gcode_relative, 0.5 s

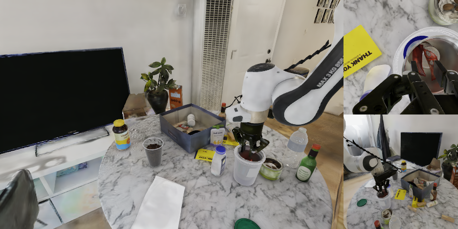R 442 22 142, 0 -15 -99, -100 8 -2, 29. Camera 264 596 583, 65 -61 -46, -69 -72 -2

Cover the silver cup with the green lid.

G91 G1 X-26.5 Y51.1 Z11.0 A1.8 B-0.1 C-1.1 S68.7
